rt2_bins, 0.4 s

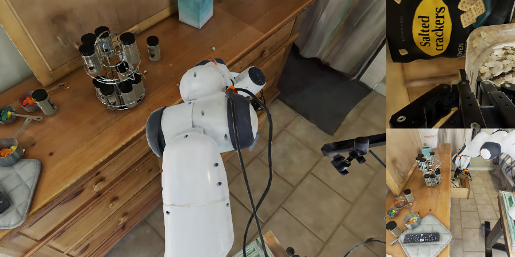R 584 -442 -177, 38 12 -92, -29 96 0, 11. Camera 24 20 793, 46 -29 -84, -52 -85 0

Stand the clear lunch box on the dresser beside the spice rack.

0 104 120 156 145 147 126 255
